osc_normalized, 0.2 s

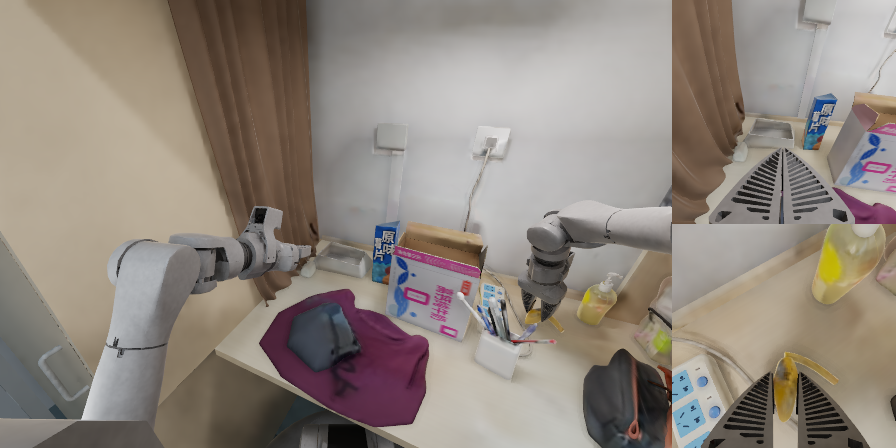R 353 -569 43, 17 -31 -93, -86 -50 1, 31. L 358 101 261, 79 -41 -45, -40 -91 12, 0. Base. Camera -241 24 647, 89 0 -46, 0 -100 0

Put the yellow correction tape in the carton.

[0.011, 0.050, 0.256, 0.001, -0.007, 0.060, 0.66, 0.000, 0.000, 0.000, 0.000, 0.000, 0.000, 1.00, 0.000, 0.000, 0.000]
